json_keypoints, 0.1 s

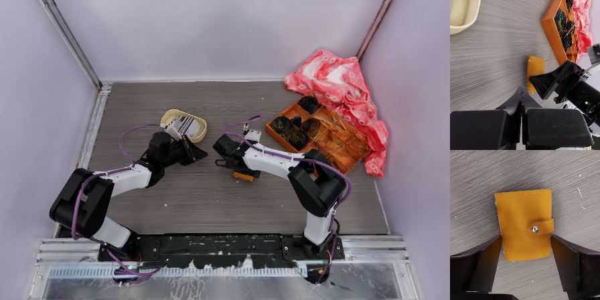R 290 -93 36, 51 -22 -83, -35 -94 4, 78. L 319 60 94, 60 -67 -43, -16 -63 76, 0. Camera -158 -29 966, 49 1 -87, -1 -100 -2
{"right": {"points": [228.7, -66.1, 136.0, 307.0, -47.0, 34.6, 273.1, -138.6, 38.2]}, "left": {"points": [246.8, 141.0, 145.9, 317.4, 53.9, 101.9, 320.5, 66.4, 86.6]}}

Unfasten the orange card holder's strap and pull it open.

{"right": {"points": [229.4, -65.7, 137.9, 301.0, -64.0, 37.5, 281.1, -118.0, 38.8]}}
